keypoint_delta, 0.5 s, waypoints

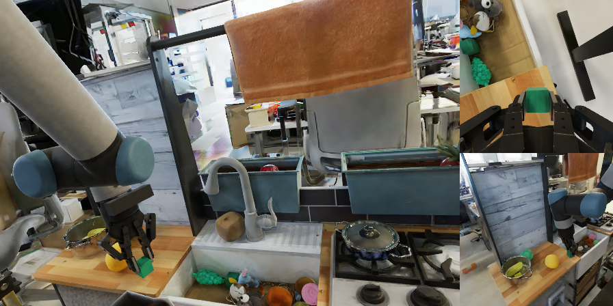R -272 370 521, 14 98 -16, -64 -3 -77, 27. Camera 428, -6 30 95, 98 19 0

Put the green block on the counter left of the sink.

R499511500484498478518500519
